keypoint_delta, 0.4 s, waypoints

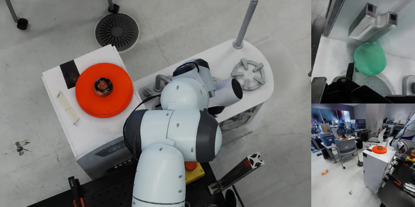R 26 1558 468, -67 74 -4, -50 -41 76, 88. Camera 1308, 0 95 32, 100 0 0

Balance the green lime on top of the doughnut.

R498531502498497500504505496
